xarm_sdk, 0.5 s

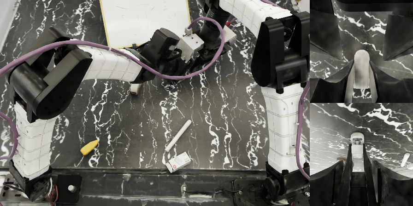R 383 -97 68, -16 20 -97, -81 -59 1, 50. L 367 -71 29, 47 -62 -63, -81 -59 -2, 22. Camera -108 7 707, 47 0 -88, 2 -100 1
right.set_servo_cartesian([382.7, -97.0, 67.6, 179.3, 14.5, -54.2])
right.set_gripper_position(474)
left.set_servo_cartesian([367.3, -70.8, 28.7, -178.4, -51.2, -55.0])
left.set_gripper_position(207)

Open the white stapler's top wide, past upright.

right.set_servo_cartesian([382.2, -93.9, 31.8, 180.2, 14.7, -56.2])
right.set_gripper_position(478)
left.set_servo_cartesian([365.4, -68.9, 25.6, -178.7, -50.2, -55.0])
left.set_gripper_position(157)
